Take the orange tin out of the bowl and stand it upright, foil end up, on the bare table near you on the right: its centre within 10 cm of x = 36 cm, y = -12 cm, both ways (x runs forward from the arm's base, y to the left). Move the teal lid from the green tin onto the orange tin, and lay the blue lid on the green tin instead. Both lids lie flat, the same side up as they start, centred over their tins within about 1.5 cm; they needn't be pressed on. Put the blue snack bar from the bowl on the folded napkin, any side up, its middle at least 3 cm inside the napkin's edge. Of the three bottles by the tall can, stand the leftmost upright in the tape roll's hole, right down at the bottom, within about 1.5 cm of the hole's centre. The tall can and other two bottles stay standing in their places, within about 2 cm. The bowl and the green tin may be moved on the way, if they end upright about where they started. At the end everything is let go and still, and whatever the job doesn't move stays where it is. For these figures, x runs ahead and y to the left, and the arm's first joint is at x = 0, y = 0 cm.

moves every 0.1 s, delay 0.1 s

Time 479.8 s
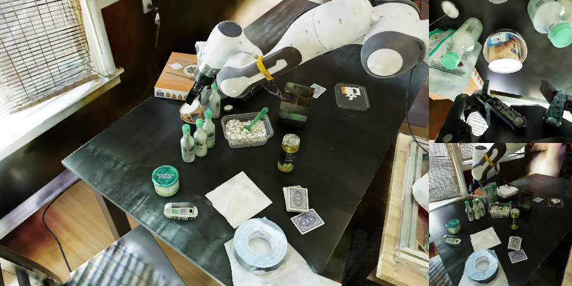C547 R481697493466590526456509410088e602599427

R497508507
R497509507
R497509506498501498500
R497508506498501498500
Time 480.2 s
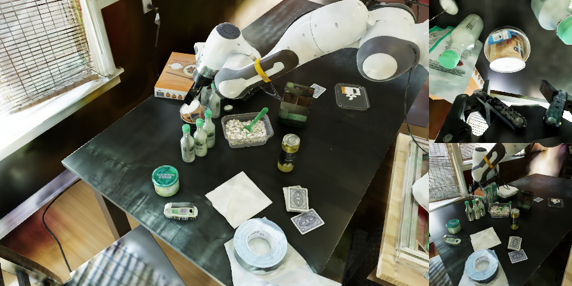C547 R480699495465590526456509411088e601602428

R498508506498501498500
R498508506498501498500
R499509506497501498500
R499510507497501498500
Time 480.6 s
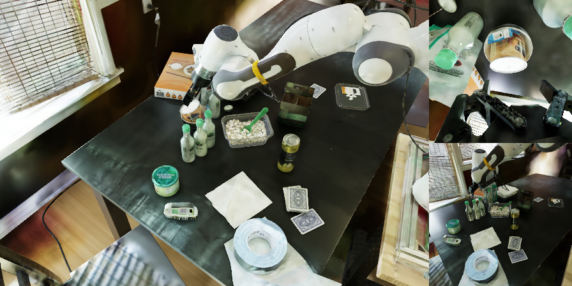C547 R478701496466590527456510411088e600606429

R499509506497501499500
R499510505
R499510504
R498510504497500499500
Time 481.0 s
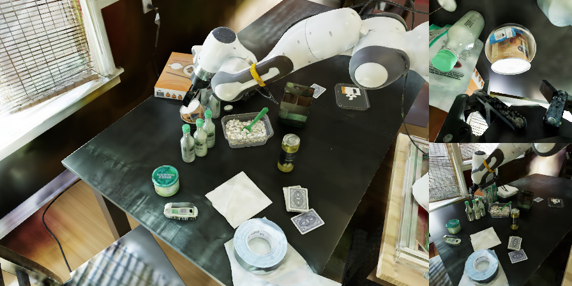C547 R478703497466590527456510411088e600609430

R498510504497500499500
R499510503497500499500
R499510503497500499500
R500511502497500499500
